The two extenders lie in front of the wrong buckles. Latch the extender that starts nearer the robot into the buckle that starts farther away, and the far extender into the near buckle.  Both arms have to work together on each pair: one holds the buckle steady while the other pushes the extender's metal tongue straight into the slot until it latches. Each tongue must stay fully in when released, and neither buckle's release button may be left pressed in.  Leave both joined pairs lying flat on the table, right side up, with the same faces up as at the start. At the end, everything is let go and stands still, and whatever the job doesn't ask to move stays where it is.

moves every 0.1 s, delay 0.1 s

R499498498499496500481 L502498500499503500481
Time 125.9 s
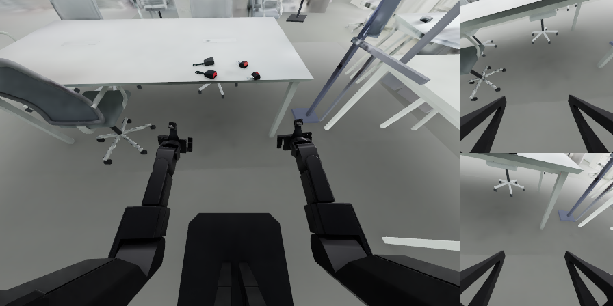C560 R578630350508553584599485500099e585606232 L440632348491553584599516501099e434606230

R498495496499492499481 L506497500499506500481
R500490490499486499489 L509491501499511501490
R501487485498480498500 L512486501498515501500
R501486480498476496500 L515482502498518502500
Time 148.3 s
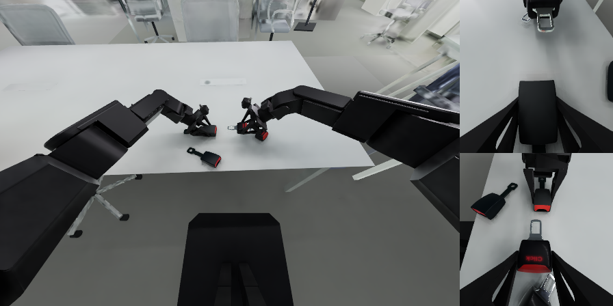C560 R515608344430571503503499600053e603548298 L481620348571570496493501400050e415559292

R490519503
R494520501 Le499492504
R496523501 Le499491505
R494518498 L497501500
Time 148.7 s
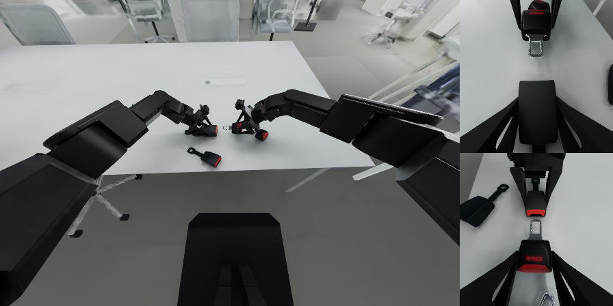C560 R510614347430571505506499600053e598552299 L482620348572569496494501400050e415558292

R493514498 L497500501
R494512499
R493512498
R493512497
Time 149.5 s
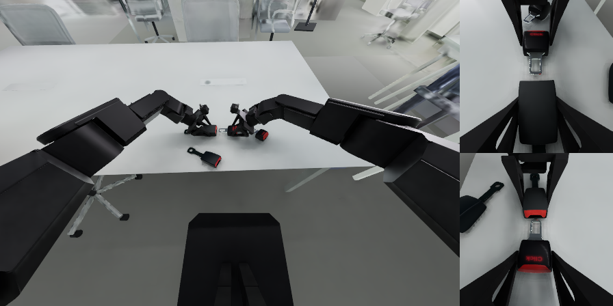C560 R505618347430571505506499600053e593554301 L481620349572569497494501400050e415556294

R497506496
R499506496
R500506497 L502501499
R500506496
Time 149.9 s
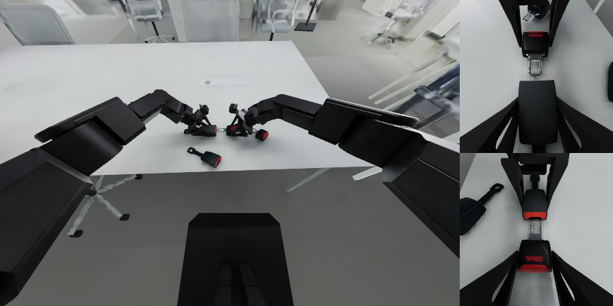C560 R504618347429571505506499600053e592554301 L481620348572570496494501400050e415555294

R500506496
R500505497
R500502499
hold
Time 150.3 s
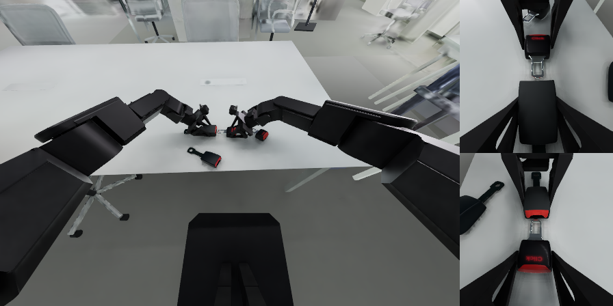C560 R504620346430571505506500600053e592555300 L481620348572570496494501400050e415555294

hold
hold
R499501502501498500490
R497501503502496500490
R493499504502497499490
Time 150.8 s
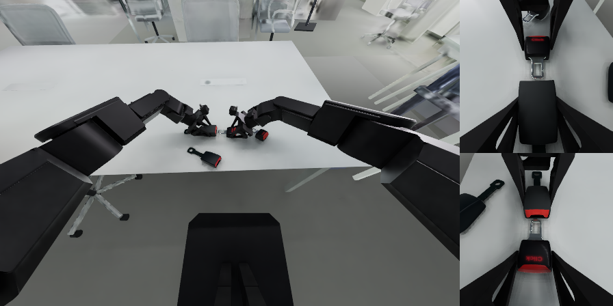C560 R504620346429570504505499600053e591555301 L481620348572570496494501400050e415555294

R492501503
R488501502
R486501503
R482501502
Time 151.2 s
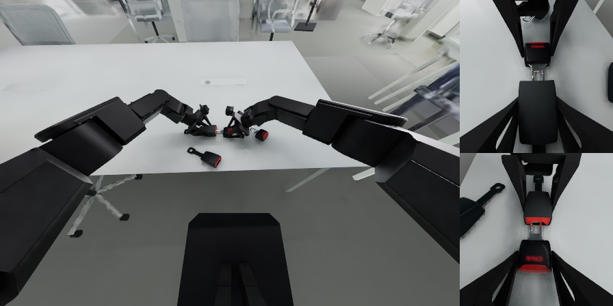C560 R500620347429570504503498600053e587555302 L481620348572570496494501400050e415555294

R480501500
R481500500
R480499500
R485499499
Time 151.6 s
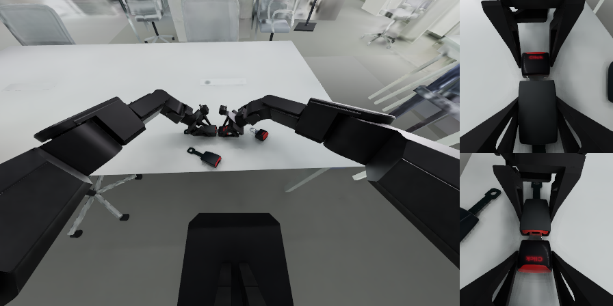C560 R494620348430571504503497600053e583556303 L481620348572570496494501400050e415555294

R491499499
R492499498 L503499500
R492499498 L503499500
R492499498 L503500500
R497499498 L503500500
R500499498 L503500500
R503499498 L503500500
R506499498 L503500499
R509499498 L503500499
R510499498 L503499500
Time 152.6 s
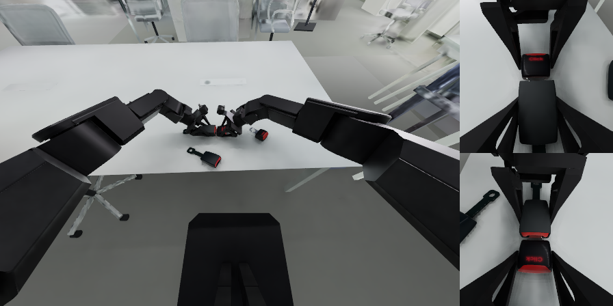C560 R493620348430571504503497600053e581556304 L480620349571570497494501400050e414555294

R510499498
R507499498 L498499501
R505499498 L497500500
R504499499 L496500501
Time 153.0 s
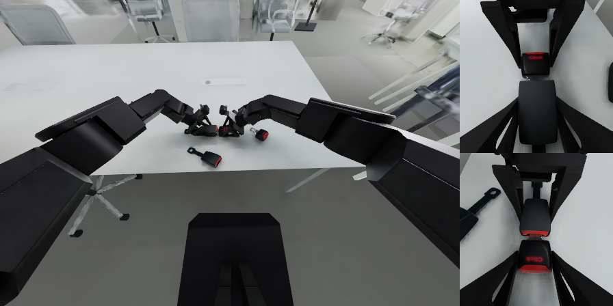C560 R495620348430571504503497600053e583555303 L482620348571570496494501400050e415555294

R504499499 L496499501
R504499499 L496500501
R504499499 L497500500
R504500499 L498500501
R503500500 L498500501
R502500500 L497500501
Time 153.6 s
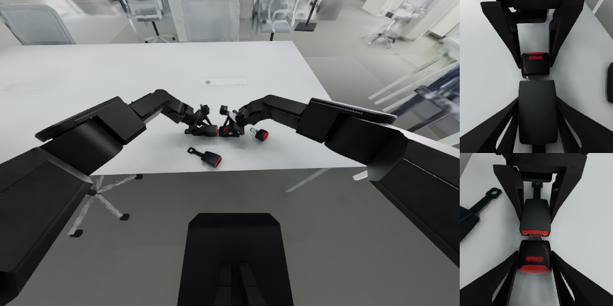C560 R496620348430571504503497600053e584555303 L482620348572569496493501400050e415555294

L498500501
L497500501
L497501501
L498500501
L498500501
L498501500
R501501500499500500528 L498501500500500500532
R501501500499500500528 L498500500500500500532
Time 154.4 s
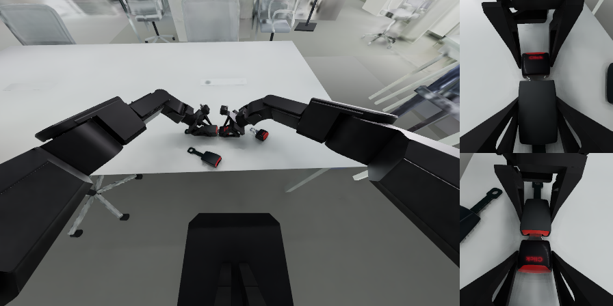C560 R496620347430571503502497600053e584555303 L482620348572569496493501400050e415555294

R501501501500501500526 L498501501500500501529
R497499502500501501507 L502500500500500500509
R496498500 L505500499
R496498501 L504500499
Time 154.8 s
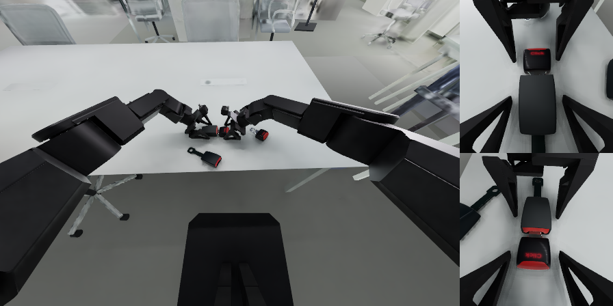C560 R497620347430571503502498600079e584555303 L480620348571570496494501400080e414555294

R497499500 L504499499
R498495501 L504495500
R499490501 L504491500
R500481500 L502483500
R500471499501500501500 L502474500
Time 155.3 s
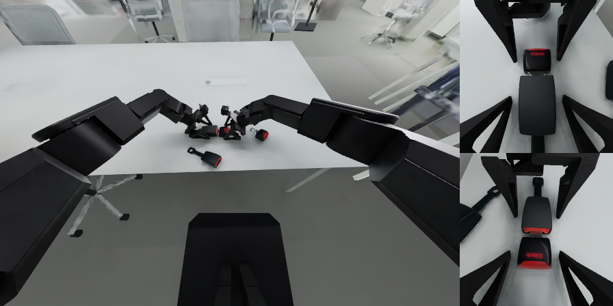C560 R497620347431572502503500600079e585555303 L481620348571571496494500400080e414554294

R511468501502504501500 L501470497502502499500
R520470501503508502500 L498469494502504500500
R534481495502513502500 L499477482502508500500e484486495
R541489489500516502500 L502484473502510499500
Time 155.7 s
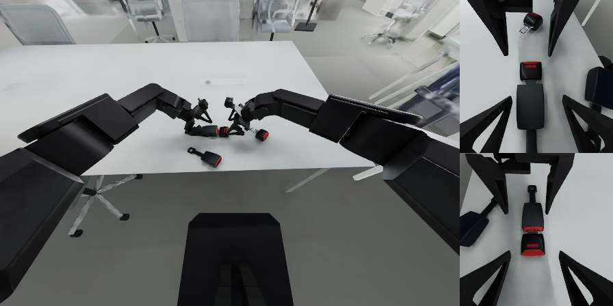C560 R503610349431572511514498599079e595553300 L482611345571570493491499400080e410552292

R545500481498516502500 L501493460501513501500
R544502480499516502500e545517460 L503498454501515501500
R543497483500517502500e541514459 L504502449500516500500
R543495485500517503500 L503507447499516501500
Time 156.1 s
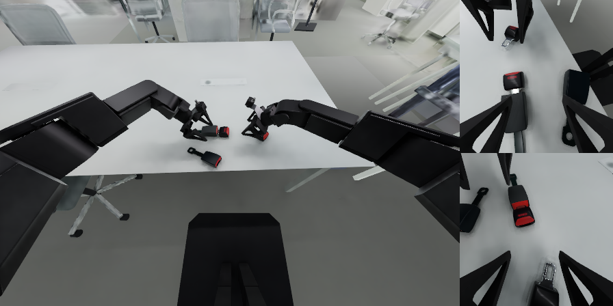C560 R522610346436572528540499592079e613556287 L482606333570570484475502403080e405550289

R542496486500516501500 L502506451498514501500e489496492
R540496488501515501500 L501504455499513501500e490493495
R525496488500510502500 L498503466500510502500
R516498490500506501500 L500497479501507500500
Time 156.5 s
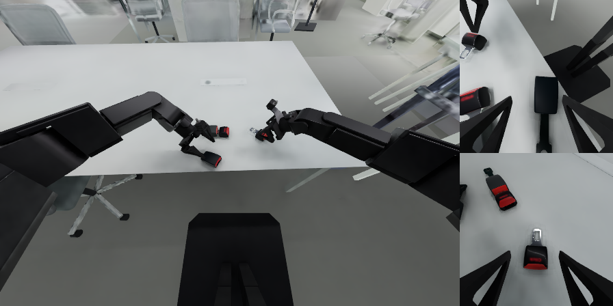C560 R540610342445572543561499579079e625558274 L483609315565570470459499409080e402550286

R505496495 L500499489501504500500
R499497496 L499501494e499495501
R500499498 L498501497e499495501
L496502497
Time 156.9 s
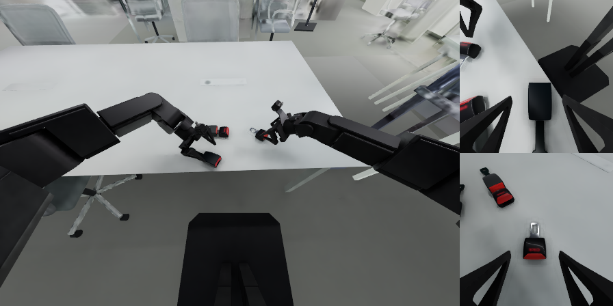C560 R543610341446571544564500577079e627557271 L484608312565569468455500410080e401549286

L497498500
L497498500
L498498500
hold
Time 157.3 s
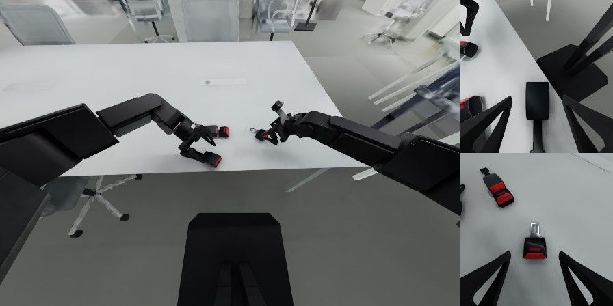C560 R543610341446571545564500577079e627557271 L484608311564570468455500411080e400549286

hold
hold
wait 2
R498506501 L501507500499501500500
R497512502500499500500 L502513500
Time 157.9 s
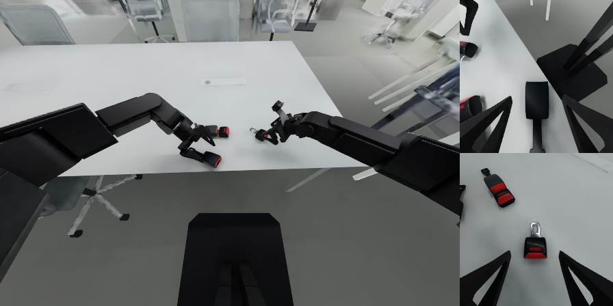C560 R543609341445571545564500577079e627558271 L483609311563570468454501411080e400549286

R495518503 L504518499
R496520504 L507520497499500500500e508506505
R494519502 L507519495e508505505
R494518500 L503517495
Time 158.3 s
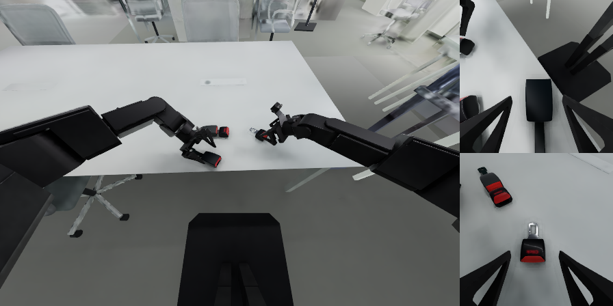C560 R542612342445570546563499577079e626559271 L484614311563571468453501411080e402550286

R496516501498499499500 L505510501
R497513500 L505509501
R497512501 L504510499
R496512501 L504512498e506502505
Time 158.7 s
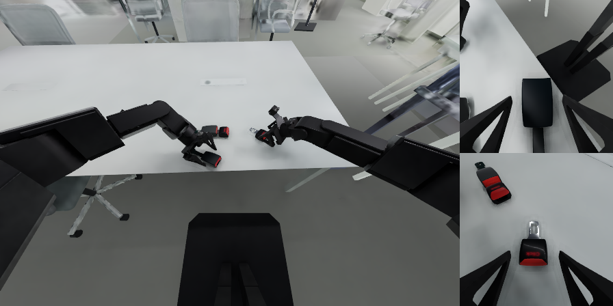C560 R542616343445570545563500578079e625560272 L484616311562571468453501412080e403550287

R495514500 L505513497e507502505
R495513499 L502513495
R497511499 L503505503
R497508499 L503503502
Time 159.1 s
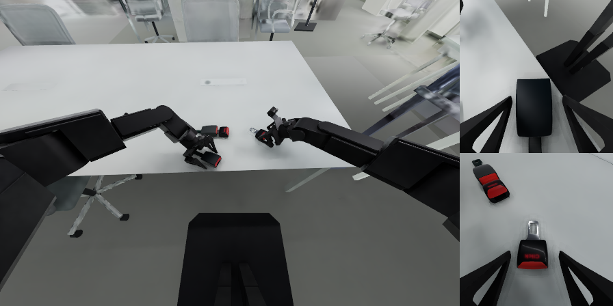C560 R541618343445570545563500578079e624561273 L485619309562571467453500412080e403551288

R497506499 L503503502
R497506498 L503503502
R497506498 L503502502
R497505499 L502502501
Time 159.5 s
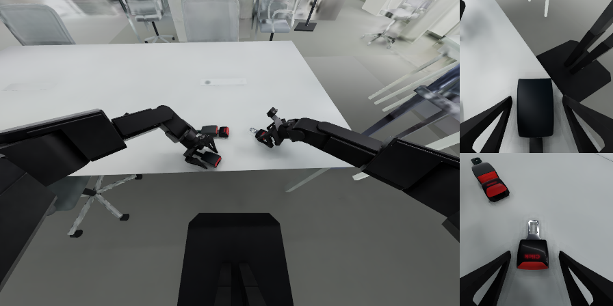C560 R541619343445571545563500578079e623562273 L485620309562571467453500412080e404551288

R499503500
hold
hold
hold
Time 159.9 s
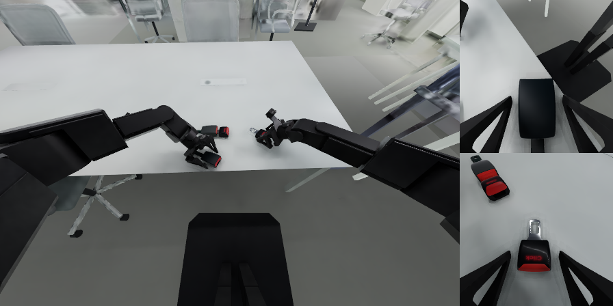C560 R540620343445571544563500578079e623562273 L485620310562571467453500412080e404551288

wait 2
R500500500501500500460 L500500500500500500460
R500500500500500500460 L500500500500500500460
R500500500500500501460 L500500500500501500460
R500499500500500501460 L500500500500501500460
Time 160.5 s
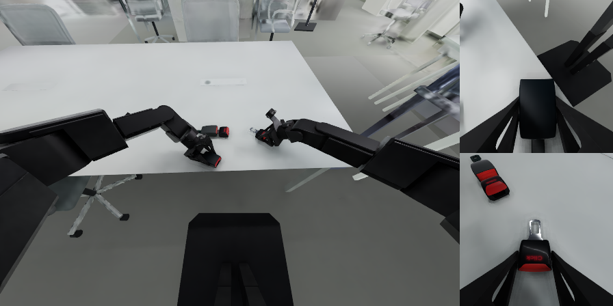C560 R540620343445571544562500578053e623562273 L485620310563571467453500412050e404551288

R500500500500500500460 L500501500500500500460
R500500500500500500460 L501501500499500500460
R498495498500499500490 L500497500499499500490
R497491496500498500490 L500495501
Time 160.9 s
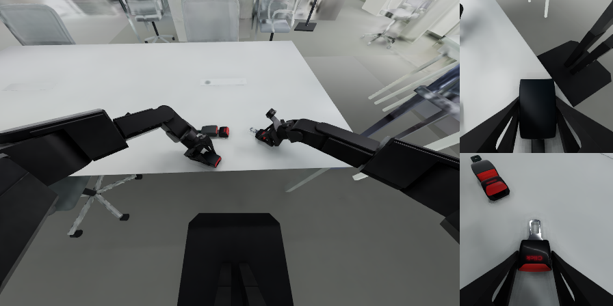C560 R540620343445571544562500578053e623562273 L485620310563571467453500412050e404551288

R490488486500492500490 L500494502500493499490
R481486477501486501490 L500493504500487499490
R478489471501483501490 L496497503500485500490
R478490472502482500490 L495499499500484499490
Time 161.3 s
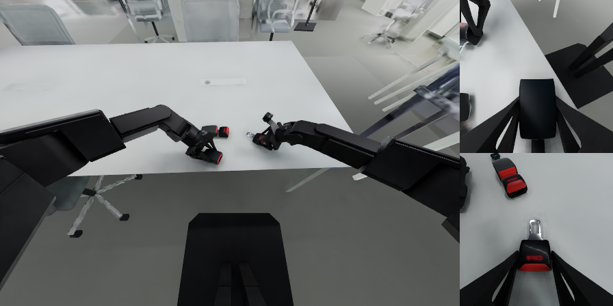C560 R535619335440572535552502585053e623562273 L486619313566571476465500406050e403551287

R486490485503488500490 L499497496500490498490
R484490485503488501490 L500494496500491498490
R480491479503484501490 L502494502500487498490
R483491483502488500490 L500495498500491498490
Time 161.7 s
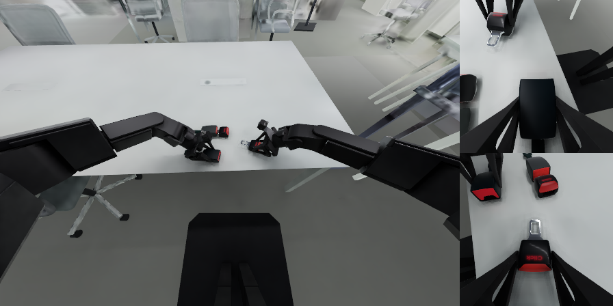C560 R530619326434572523535502594053e623561274 L486619315569572489484500401050e398552282

R480491482502488500490 L499499495499495498490
R476489479502484501490 L501499497500495498490
R479490482502487502490 L501500498500496499490
R480494489503491501490e491506505 L500500494
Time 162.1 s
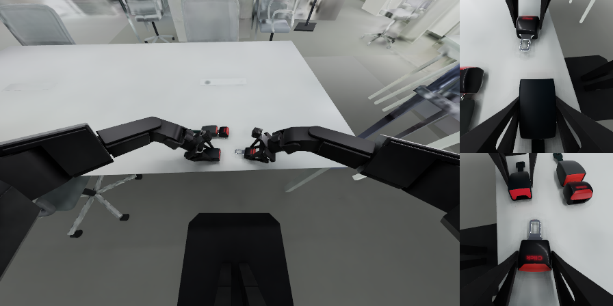C560 R523619317431572510518503598053e621561277 L486620316570571495493500400050e397553280

R482497491503492500490e490508505 L499500495
R478497491502493502490 L499501495
R485497495501496502490 L499501495
R490500498 L499501494
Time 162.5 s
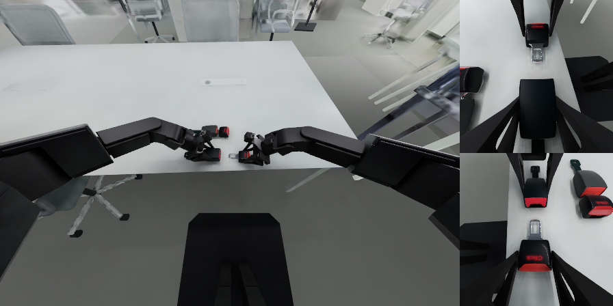C560 R517619313431572505508500600053e617563279 L486620316570571496494500400050e397553279

R491502500 L499501494
R489502500 L499501494
R490503501 L498501495
R492503501 L499501496
